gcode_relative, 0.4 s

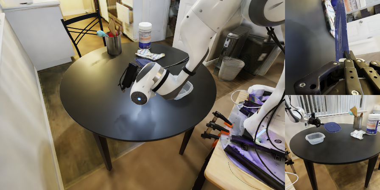R 632 66 127, 48 -84 -25, -16 -37 92, 1. Camera 208 678 631, 43 -58 -69, -79 -61 2

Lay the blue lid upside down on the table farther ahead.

G91 G1 X8.5 Y0.2 Z-40.7 A-2.6 B8.1 C1.7 S0.3
